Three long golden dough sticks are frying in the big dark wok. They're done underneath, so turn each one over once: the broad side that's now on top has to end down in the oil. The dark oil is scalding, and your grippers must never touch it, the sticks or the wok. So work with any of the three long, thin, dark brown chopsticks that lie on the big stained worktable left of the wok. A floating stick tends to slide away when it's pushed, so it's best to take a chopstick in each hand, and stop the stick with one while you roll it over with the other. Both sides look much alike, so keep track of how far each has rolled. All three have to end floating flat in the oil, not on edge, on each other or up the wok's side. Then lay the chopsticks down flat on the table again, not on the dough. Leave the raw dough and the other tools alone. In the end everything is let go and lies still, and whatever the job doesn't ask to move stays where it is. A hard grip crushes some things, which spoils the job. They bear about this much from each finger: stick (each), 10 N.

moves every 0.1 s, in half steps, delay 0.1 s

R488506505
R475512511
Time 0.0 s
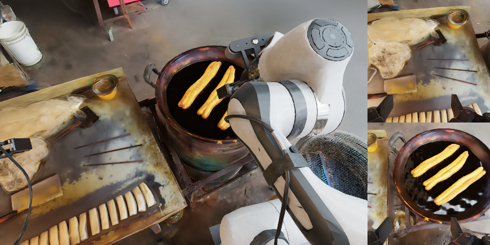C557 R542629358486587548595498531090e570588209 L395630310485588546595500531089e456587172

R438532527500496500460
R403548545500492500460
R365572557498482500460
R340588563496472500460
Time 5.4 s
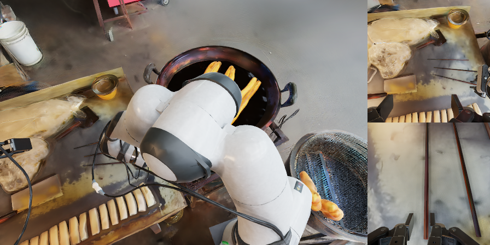C557 R449740349466594498493500600029e508585302 L395630310485588546595500531089e456587172

R497510510
R498510508
R500510508
R500510508
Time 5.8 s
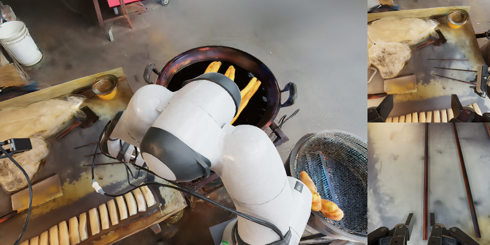C557 R449740349466594498493500600029e508585303 L395630310485588546595500531089e456587172

R500510508
R500510508
R500510508
R500510506
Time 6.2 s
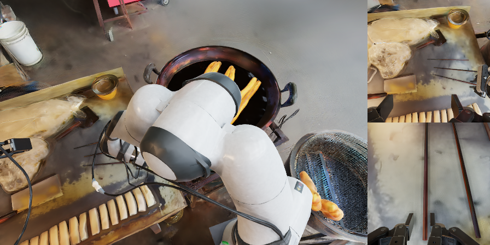C557 R448740349466594498493500600029e508585303 L395630310485588546595500531089e456587172

R502510504
R502510502
R504510500
R504510500
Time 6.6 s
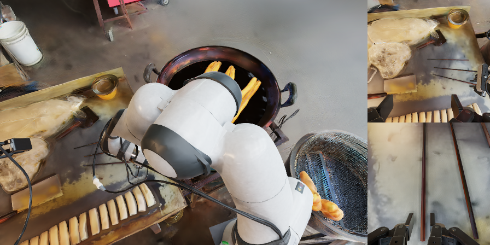C557 R448740350465594498493500600029e508585304 L395630310485588546595500531089e456587172

R504510500
R504510500
R504510500
R504510500
R504504500
R504498500
R504498500
R504498500
R504498500498500498471
R504498500498500498471
R504498500498498498472
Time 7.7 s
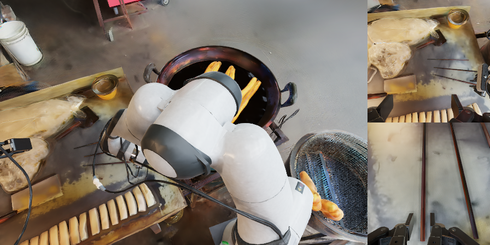C557 R448740350465594498493500600022e508585304 L395630310485588546595500531089e456587172

R504498496498498498487
R504498496498500498494
R504498494498500498494
R504498494498500500494
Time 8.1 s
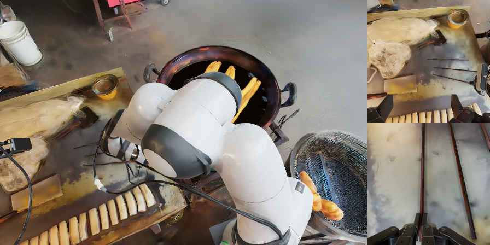C557 R448740350466594498492500600007e508585304 L395630310485588546595500531089e456587172

R504498494
R504498494
R504498494
R504498494
R504498494
R504498494
R504498494
R504498494
R504498494
R504498494
R504498494
R504498494
R504498494
R504498494
R504498494
R504498494
R504498494
R507488490
R509476488
R515444481
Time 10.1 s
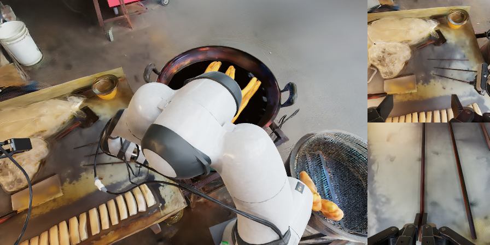C557 R448740350466594497493500600007e509585303 L395630310485588546595500531089e456587172

R521410475
R536356470
R546310466500502502494
R564284471498508502494 L505506512
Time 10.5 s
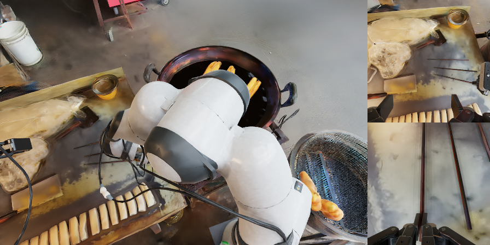C557 R451731351469595498493500600007e516578298 L395630310485588546595500531089e456587172

R579276476496514502494 L511510525
R599288489494524500494 L527526564500498500460
R610304504492530498494 L543542599500494498460
R621328525492538494494 L561562636498486496460
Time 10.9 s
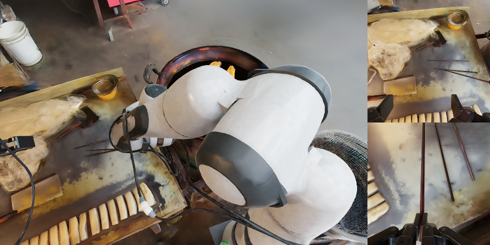C557 R464703353474596498503503600007e536565285 L397632316483587546595501532072e455583177

R626344543493544490494 L571576660496480494460
R633366559493548486494 L575586672494470492472
R634380572493552484494 L572588676495462490480
R635396586491554483494 L568588678495450488493
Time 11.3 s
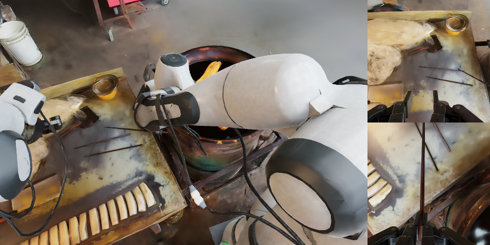C557 R482686360481598498525507597007e553561277 L407642334480587544591501541032e452572191

R635408596491556481494 L562588678495442486500
R636426604491558479494 L553590669493432488500
R636440608491558477494 L549588663493428486500
R636460612491556477494 L544586649495424486500
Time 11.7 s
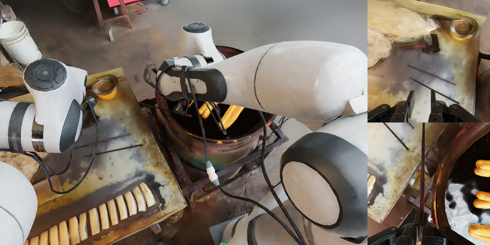C557 R506675373492600496553508584007e557561276 L419657357472590534575498566028e451562222

R636478618491552477494 L543584635495422484500
R635498622491548477494 L537582620495420484500
R635512624491546477494 L536584610495420482500
R633528622493538482494 L533588596495420482500
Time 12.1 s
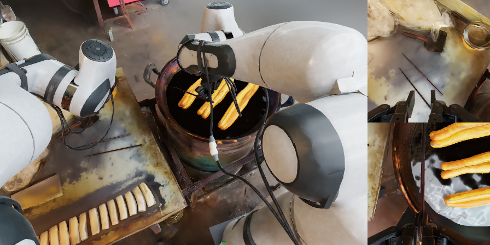C557 R530673387501600491576505565007e554562284 L426670374467592520543496590028e438564250

R634540618493532484494 L533594586495420484500
R613546600497518490494 L532604570493420488500
R587548585498510496494 L531612558493420490500
R548538565 L524620535494430492500
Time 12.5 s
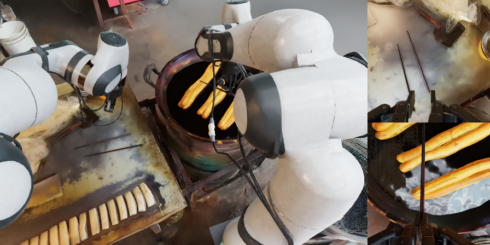C557 R553681401509599486586499551007e549567299 L432685383471596504502497600028e426574273

R519526551504498506494 L515624517494440494500
R496508542506496508494 L506598500496460498500
R484494533505494510494 L500570492498476500500
R478486529507494510494 L498530498502488502500
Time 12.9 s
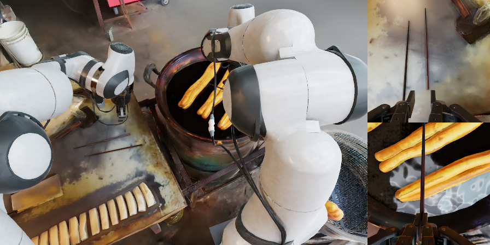C557 R560688405512598484587498549007e547570307 L435705384476597492474501596028e423584286

R478484527507496510494 L496502504504494504500
R479486525507496510494 L496490506504496504500
R479486523505496510494 L496488506504498504500
R485488519506496508494 L496488506
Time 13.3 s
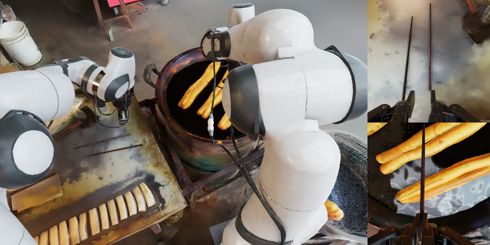C557 R559687406510598485587498550007e547571307 L435708384477597491471502596028e423586287

R489492513504498506494 L496488506
R494498506 L496488506
R496500502 L496490504
L496492500
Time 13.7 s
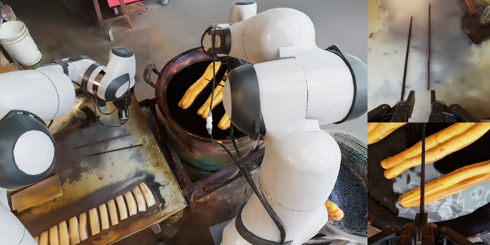C557 R557686408508599487586500551007e547571307 L435707385477597492470501595028e423586287

L496496498
L496500496
L496502496
L498502494
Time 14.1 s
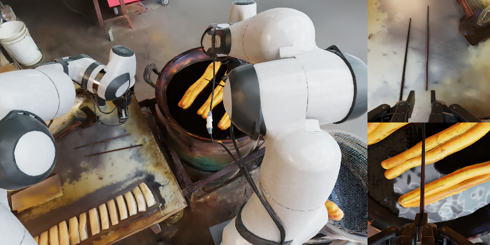C557 R557686408507599487586500551007e547571307 L435706385476597493470500595028e424586287

L500502494
L500502494
L502502496
L500502496
hold
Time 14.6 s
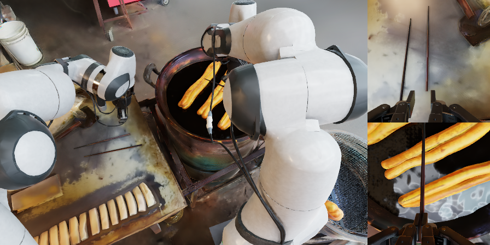C557 R557686408507599487586500551007e547571307 L435707385475597492470500595028e423586287

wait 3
L498510500
L496524500
L490560499498500506500
L486596501497502512500
L490624503495502512500
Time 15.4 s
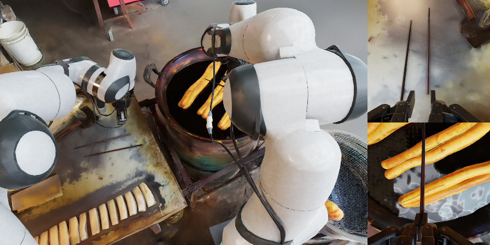C557 R557686408507599487586500551007e547571307 L433710384473596492470500596028e424587288

L498644506495502510500
L501642510496500506500
L499630516
L501598524
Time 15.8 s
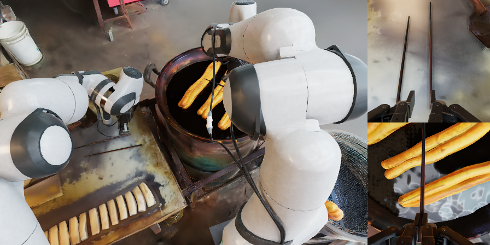C557 R557686408507599487586500551007e547571307 L431727381467594490472500596028e425594294

L501572526
L503548526
L503536524
L505528522
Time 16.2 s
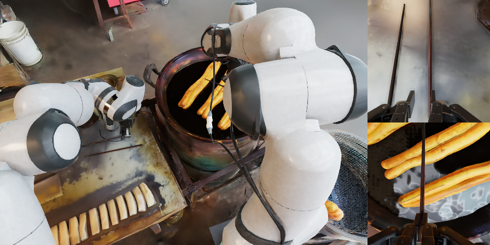C557 R557686408507599487586500551007e547571307 L430737381467594489472501596028e426600298

L505528520
L505528518
L505528518
L505528518
